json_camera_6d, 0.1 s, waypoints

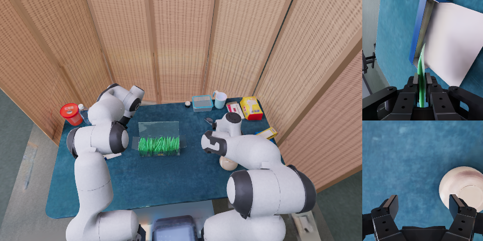R 205 160 1203, -7 53 85, 99 -5 11, 64. L -402 93 1277, -51 84 20, 50 9 86, 7. Camera 1228, 2 -57 -82
{"right": {"position": [0.205, 0.160, 1.203], "rotation": [-0.097, -0.848, 0.522, 0.993, -0.048, 0.107], "gripper": 0.064}, "left": {"position": [-0.402, 0.093, 1.277], "rotation": [-0.701, -0.539, 0.467, 0.501, 0.094, 0.860], "gripper": 0.007}}

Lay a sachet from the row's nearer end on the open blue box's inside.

{"right": {"position": [0.256, 0.168, 1.196], "rotation": [-0.110, -0.827, 0.552, 0.993, -0.073, 0.089], "gripper": 0.064}, "left": {"position": [-0.422, 0.097, 1.310], "rotation": [-0.769, -0.529, 0.359, 0.325, 0.160, 0.932], "gripper": 0.000}}
